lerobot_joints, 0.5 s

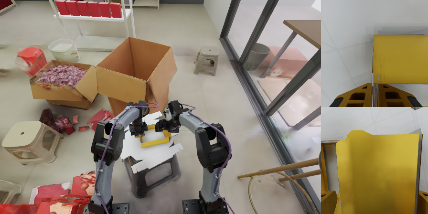R joints 15 114 80 -38 -22 13, 399 -57 556, 17 43 -88, 13 -90 -41, 77. L joints -19 128 100 -66 1 -30, 385 91 526, -7 0 -100, 18 -98 -1, 3. Camera -65 -1 1345, 63 -4 -77, -5 -100 2
{"right_j1.pos": 15.2, "right_j2.pos": 113.6, "right_j3.pos": 79.6, "right_j4.pos": -38.3, "right_j5.pos": -21.7, "right_j6.pos": 13.4, "right_grip.pos": 83, "left_j1.pos": -19.5, "left_j2.pos": 127.7, "left_j3.pos": 99.8, "left_j4.pos": -65.8, "left_j5.pos": 1.4, "left_j6.pos": -29.8, "left_grip.pos": 4}

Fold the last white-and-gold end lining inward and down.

{"right_j1.pos": 15.3, "right_j2.pos": 114.0, "right_j3.pos": 79.6, "right_j4.pos": -38.3, "right_j5.pos": -23.3, "right_j6.pos": 13.3, "right_grip.pos": 82, "left_j1.pos": -19.9, "left_j2.pos": 127.6, "left_j3.pos": 99.7, "left_j4.pos": -65.5, "left_j5.pos": 1.5, "left_j6.pos": -30.2, "left_grip.pos": 0}
